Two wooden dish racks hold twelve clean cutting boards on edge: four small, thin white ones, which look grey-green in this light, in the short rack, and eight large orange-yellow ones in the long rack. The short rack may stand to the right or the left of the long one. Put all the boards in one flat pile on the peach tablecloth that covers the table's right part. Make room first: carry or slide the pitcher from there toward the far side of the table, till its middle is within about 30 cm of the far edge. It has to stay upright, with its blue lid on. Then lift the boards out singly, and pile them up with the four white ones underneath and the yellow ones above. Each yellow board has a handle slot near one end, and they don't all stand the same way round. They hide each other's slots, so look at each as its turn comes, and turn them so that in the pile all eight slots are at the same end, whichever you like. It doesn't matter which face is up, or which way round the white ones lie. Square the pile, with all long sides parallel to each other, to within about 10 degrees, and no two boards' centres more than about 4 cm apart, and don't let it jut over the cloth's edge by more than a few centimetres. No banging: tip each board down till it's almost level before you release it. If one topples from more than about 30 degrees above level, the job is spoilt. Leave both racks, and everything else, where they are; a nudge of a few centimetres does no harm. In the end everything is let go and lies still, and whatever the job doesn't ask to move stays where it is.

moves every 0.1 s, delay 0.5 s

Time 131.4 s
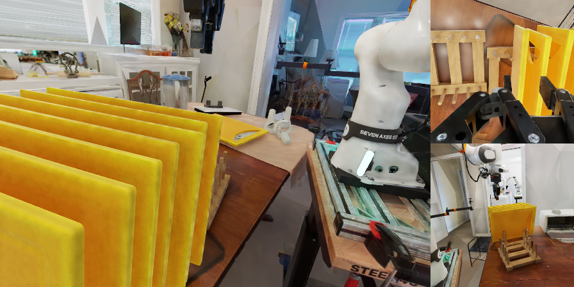C525 R493505345496599484471484406038e610413381

R495503498
R496503499
R497502500
R498500500
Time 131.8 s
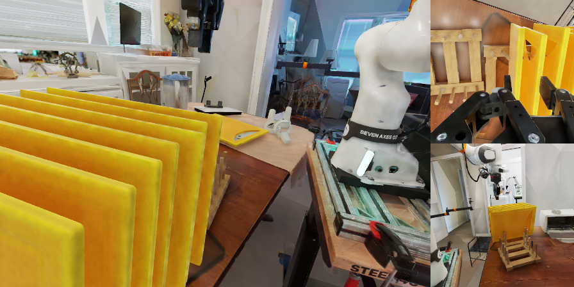C525 R491505344494598482470481407038e609413381

R498499500
R499498500
R499498500
R499498500
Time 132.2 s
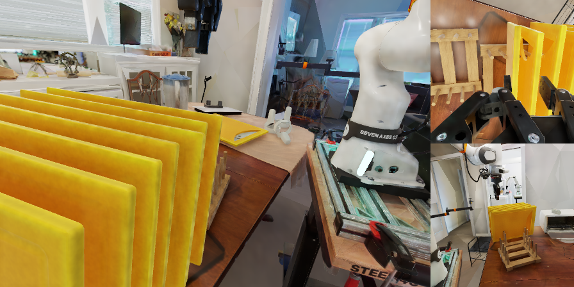C525 R491506343494598481469480407038e609413381

hold
hold
hold
hold
